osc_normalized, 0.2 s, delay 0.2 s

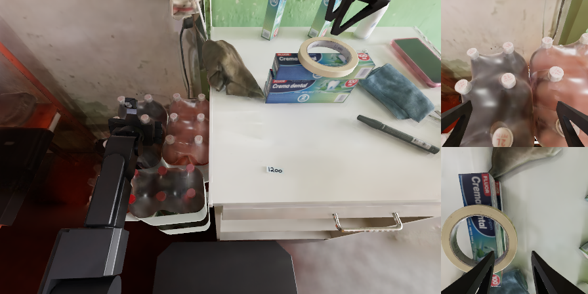R 596 -191 151, 3 21 -98, 100 -5 2, 43. L 609 272 -172, 84 9 -53, 1 -99 -15, 99. Base. Camera 218 25 341, 51 -1 -86, -1 -100 1

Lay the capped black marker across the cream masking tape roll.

[-0.168, -0.295, -0.080, 0.095, -0.024, -0.173, 0.13, 0.000, 0.000, 0.000, 0.000, 0.000, 0.000, -0.98, 0.000, 0.000, 0.000]
